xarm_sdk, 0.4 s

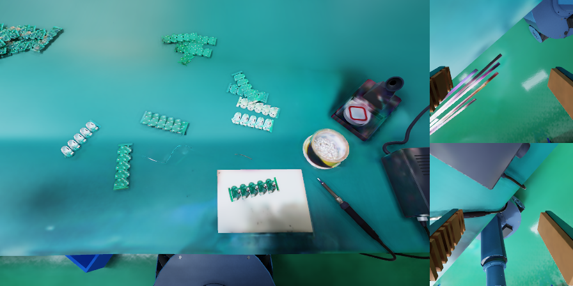R 352 -435 173, -25 7 -97, -78 -61 15, 51. L 302 491 170, -29 -4 -96, -60 -77 21, 68. Base. Head 0 66. Camera 303 2 482, 41 0 -91, 0 -100 0
right.set_servo_cartesian([352.0, -434.6, 172.9, 171.0, 11.8, -53.8])
right.set_gripper_position(635)
left.set_servo_cartesian([302.4, 491.2, 169.9, 167.5, 11.4, -40.5])
left.set_gripper_position(850)
base.move(0.0, 0.0, 0.0)
head.move(0.0, 65.8)

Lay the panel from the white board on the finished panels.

right.set_servo_cartesian([408.0, -354.1, 165.5, 173.1, 8.8, -59.9])
right.set_gripper_position(615)
left.set_servo_cartesian([302.4, 491.2, 169.9, 167.5, 11.4, -40.4])
